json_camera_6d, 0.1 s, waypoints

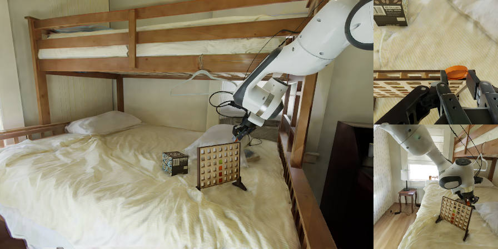R 257 71 948, -31 70 64, 87 -6 49, 30. Camera 594, 4 -98 -20
{"arm": {"position": [0.257, 0.071, 0.948], "rotation": [-0.379, -0.711, 0.593, 0.870, -0.056, 0.489], "gripper": 0.030}}

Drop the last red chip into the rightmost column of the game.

{"arm": {"position": [0.261, 0.064, 0.956], "rotation": [-0.366, -0.727, 0.581, 0.875, -0.055, 0.481], "gripper": 0.000}}
